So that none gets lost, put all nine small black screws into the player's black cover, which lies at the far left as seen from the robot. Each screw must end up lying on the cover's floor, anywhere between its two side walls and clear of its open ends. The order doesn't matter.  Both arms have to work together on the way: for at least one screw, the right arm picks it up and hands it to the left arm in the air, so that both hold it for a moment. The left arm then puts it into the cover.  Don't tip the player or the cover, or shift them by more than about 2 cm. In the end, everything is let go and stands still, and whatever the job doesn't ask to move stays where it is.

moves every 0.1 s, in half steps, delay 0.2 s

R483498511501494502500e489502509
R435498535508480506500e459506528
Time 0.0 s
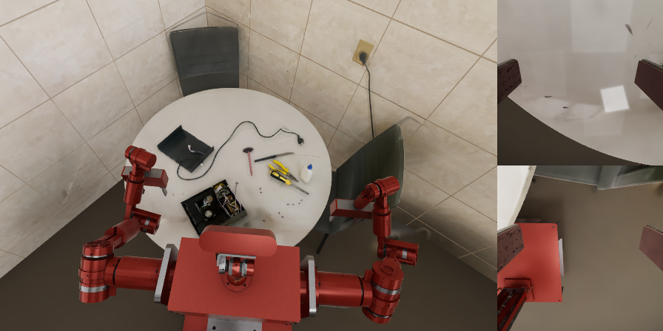C560 R609786354500600502600500491094e632758317 L403788385501600496600499491094e397760344

R378486563518464509500e425504551
R331472578524450511500e395498567
R303454578529442510500e375490571
R294442564530440509500e368480563
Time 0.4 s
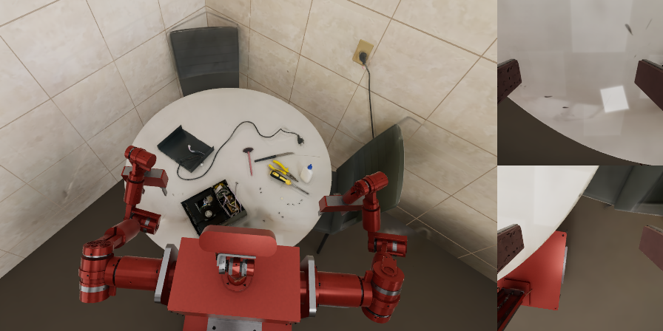C560 R587782366493599514598505517094e620757325 L403788385501600496600499491094e397760344

R309438544531444506500e378474550
R348446523525458503500e403476533
R404466509515474503500e439484516
R459486500506490501500e474494506
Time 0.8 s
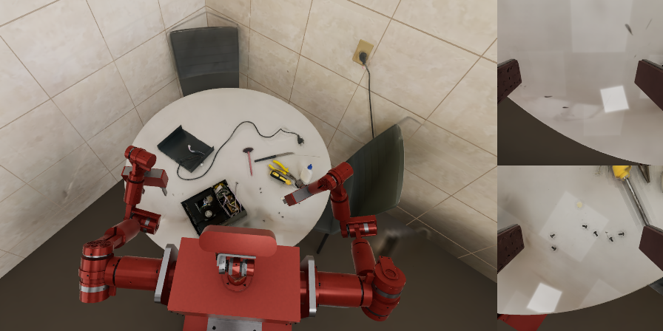C560 R549770377480594529584501554094e599754336 L403788385501600496600499491094e397760344

R490500498
R496504498
R493504498
R493504498
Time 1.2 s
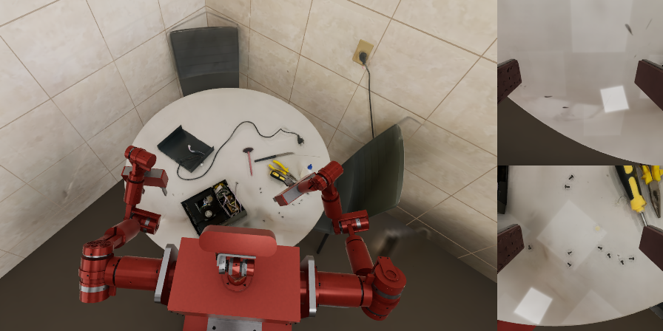C560 R544768377479593531581499558094e593752338 L403788385501600496600499491094e397760344

R495504497
R496502498
hold
hold
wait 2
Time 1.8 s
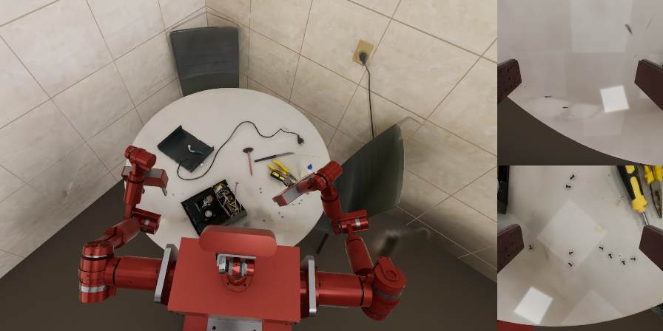C560 R544768377479593531581499558094e591752337 L403788385501600496600499491094e397760344

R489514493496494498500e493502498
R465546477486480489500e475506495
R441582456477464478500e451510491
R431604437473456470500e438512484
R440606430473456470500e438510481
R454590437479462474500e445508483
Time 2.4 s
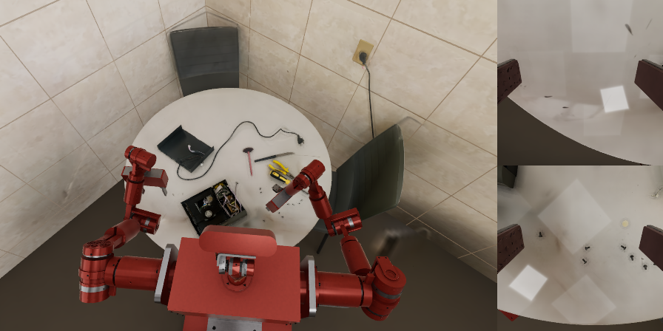C560 R533784369488599512566498575094e585754336 L403788385501600496600499491094e397760344

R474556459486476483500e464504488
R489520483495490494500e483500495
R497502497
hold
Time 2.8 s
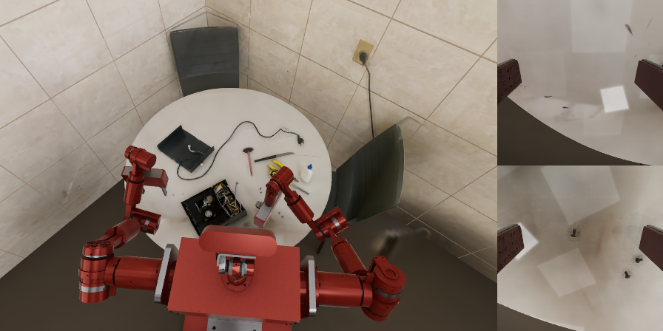C560 R527797360501600500550500586094e576755333 L403788385501600496600499491094e397760344

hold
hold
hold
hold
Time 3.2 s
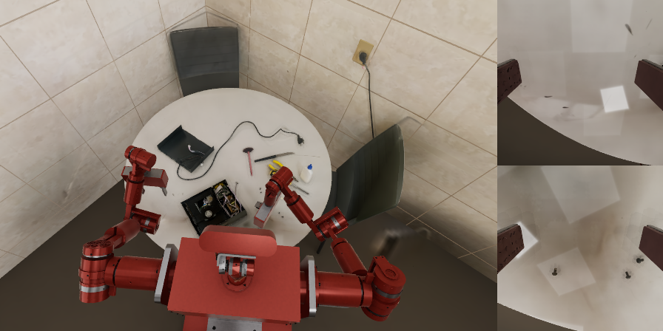C560 R527797360500600500550499586094e576755333 L403788385501600496600499491094e397760344

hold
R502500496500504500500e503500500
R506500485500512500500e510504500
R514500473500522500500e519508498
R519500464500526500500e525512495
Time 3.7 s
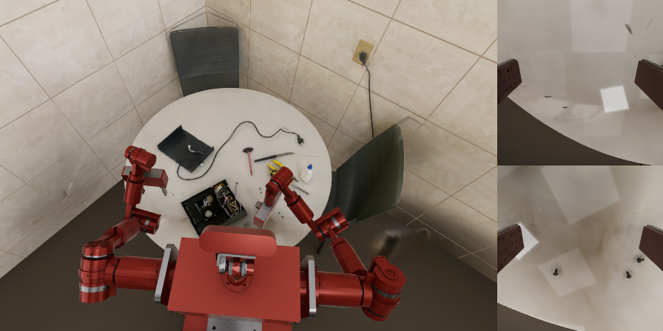C560 R527796359500600501554499584094e577756333 L403788385501600496600499491094e397760344

R521500462500526500500e525512495
R519502466499522498500e522510495
R515502477499514498500e516506497
R507502489e507502499
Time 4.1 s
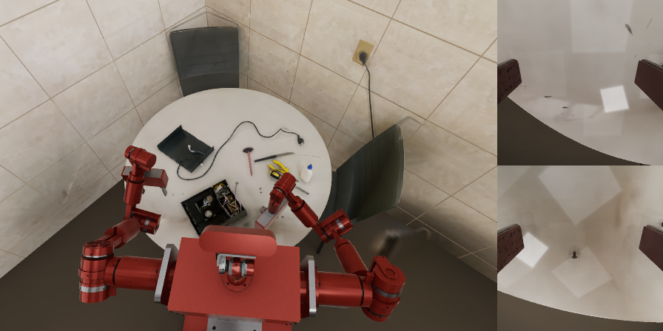C560 R531796351500600501569499572094e581758332 L403788385501600496600499491094e397760344

R502500499
hold
hold
hold
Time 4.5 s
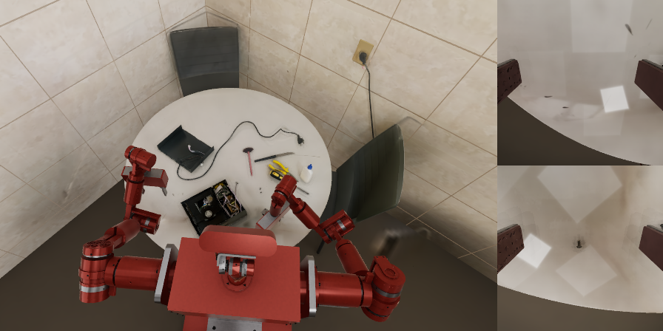C560 R532797350501600500571499571094e583758332 L403788385501600496600499491094e397760344

R506500492500494500500e509504498
R518500478500480500500e520508496
R519500476500478500500e520508496
R510502487500490500500e512504498
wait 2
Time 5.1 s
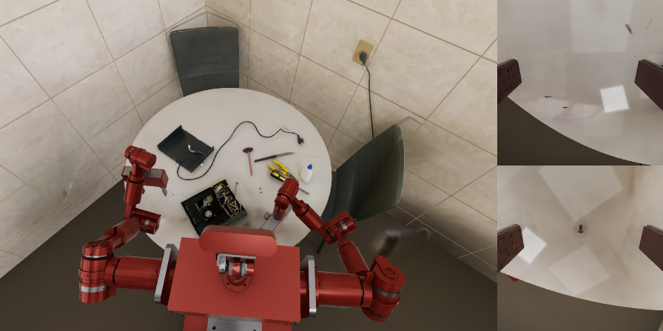C560 R535796346501600501562499578094e586759332 L403788385501600496600499491094e397760344

hold
hold
R500502500500500500460 L500500500500500500460
R500504500500502500460 L500500500500500500460
R500502500500502500460 L500500500500500500460
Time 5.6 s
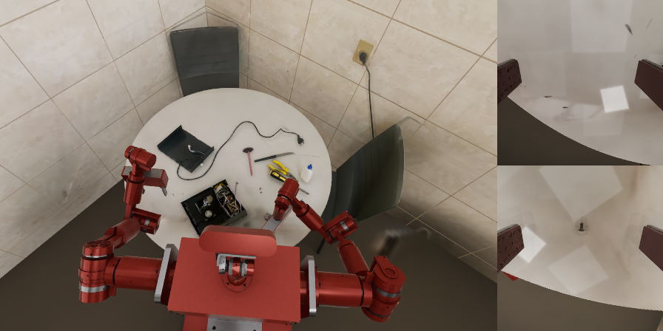C560 R535797346501600501562499578078e586759331 L403788385501600496600499491079e397760344

R500502497500502500460 L500500500500500500460
R500504497500504500466 L500500500500500500467
R502504499500502500484 L500500500500500500485
R500504500500502500494 L500500500500500500494
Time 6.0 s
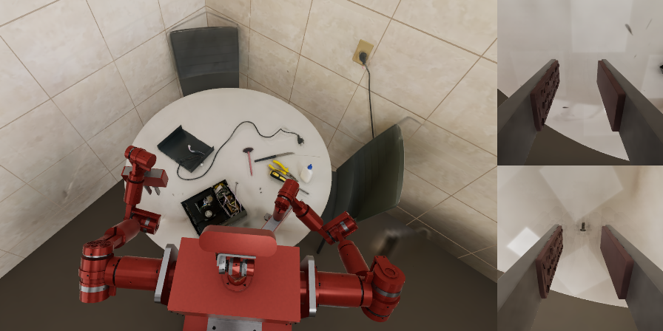C560 R535797346500600500564500577019e586760331 L403788385501600496600499491021e397760344

R500504500
hold
R500504497500504500500 Le487498500
R500504497 Le484498500
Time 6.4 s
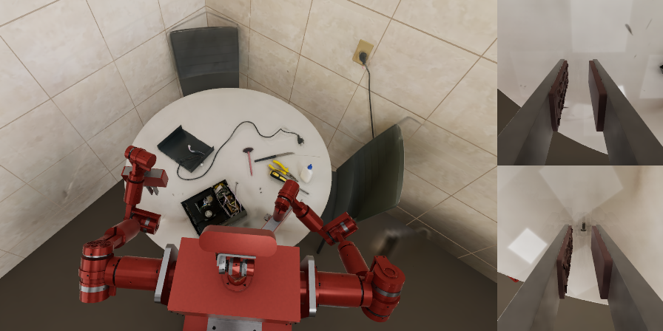C560 R535798346500600500564500577014e586760330 L403788385501600496600499491016e397760344

hold
R500504500
R500506500
R502504499
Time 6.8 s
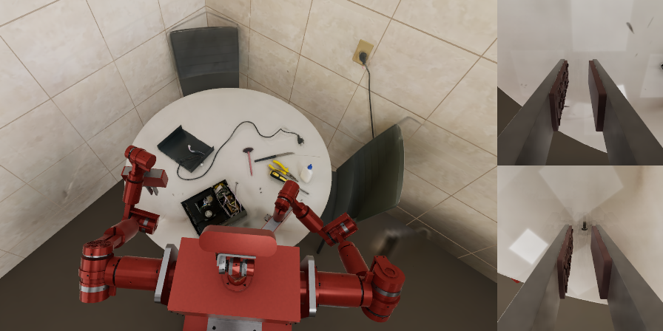C560 R535799345500600500566500576014e586761330 L403788385501600496600499491016e395760344

R502504499
R502506499
R502506499
Le484498500
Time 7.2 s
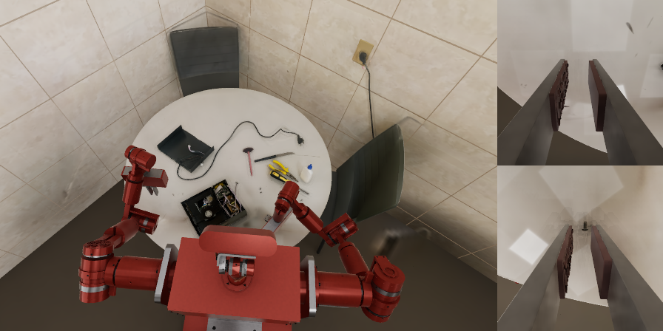C560 R535800345500600500566500575014e587761330 L403788385501600496600499491016e395759344

R500502500 Le483498501
R502504499
R503506500
R502506499
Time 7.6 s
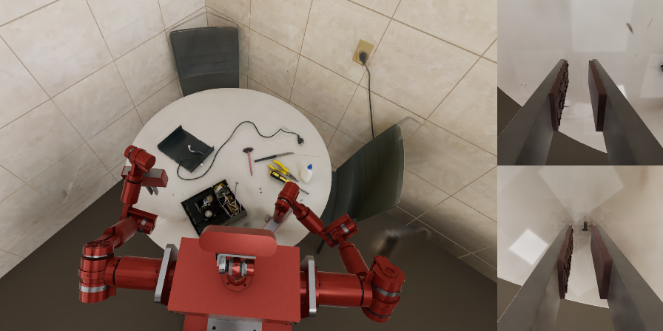C560 R535800345500600500566500575014e587761329 L403787385501600496600499491016e393759344

R502504499
R502504499
R500504500 Le483496501
R500504500 Le482496500
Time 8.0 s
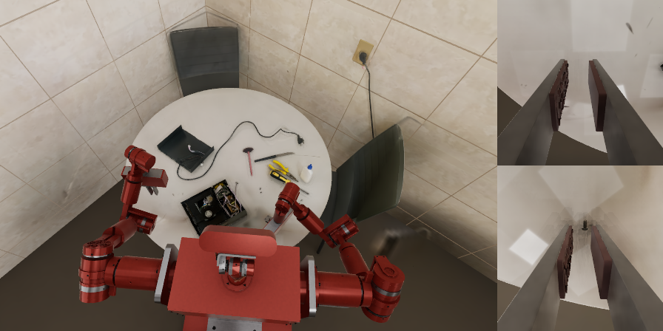C560 R536801345500600500566500575014e588762329 L403787385501600496600499491016e393759344

R502506499
R502506499
R502506499
R500504500
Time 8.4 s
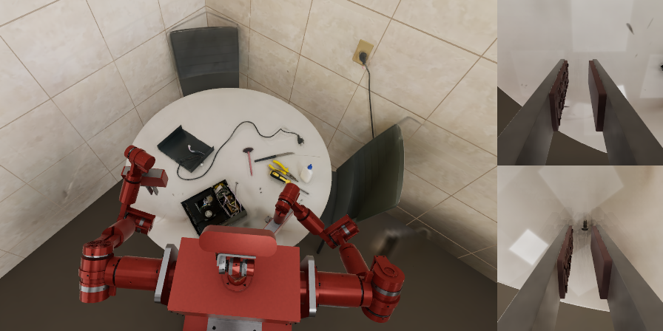C560 R536802345500600500566500575014e588762328 L403787385501600496600499491016e391759344

R500504500
R502504499 Le480494501
R502504499 Le477494501
R500504500
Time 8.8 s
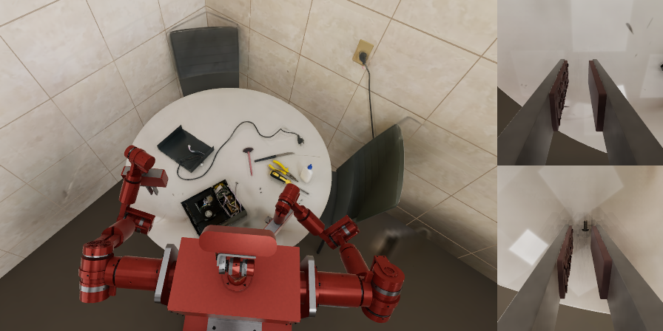C560 R536803344500600500566500575014e589763328 L403787385501600496600499491016e390759344

R502506499
R502506499
R502506499
R502504499 Le478494502
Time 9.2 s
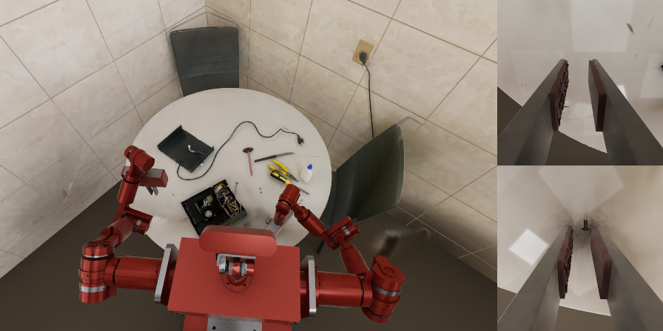C560 R536804344500600500566500575014e589763327 L403787385501600496600499491016e388758345

R500504500 Le477492501
R500504500
R503504500
R500500500
